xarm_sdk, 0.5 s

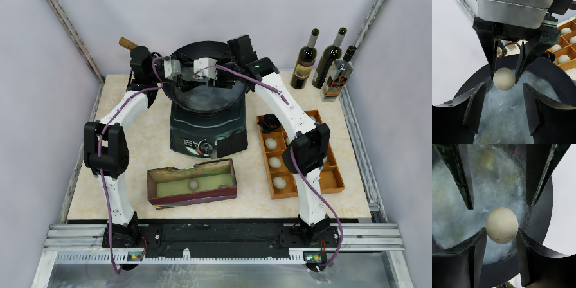R 498 3 267, 46 68 -57, 79 -3 61, 40. L 479 49 297, 4 -100 3, -87 -5 -48, 57. Camera -154 -25 959, 48 3 -88, 0 -100 -4
right.set_servo_cartesian([497.7, 2.7, 267.1, 133.1, -33.4, 118.6])
right.set_gripper_position(390)
left.set_servo_cartesian([479.2, 49.1, 296.6, -86.8, -61.0, 179.5])
left.set_gripper_position(560)

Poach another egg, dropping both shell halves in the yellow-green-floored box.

right.set_servo_cartesian([497.7, 2.6, 269.5, 132.7, -33.4, 118.8])
right.set_gripper_position(283)
left.set_servo_cartesian([486.2, 29.2, 287.8, -87.3, -62.4, 180.8])
left.set_gripper_position(563)
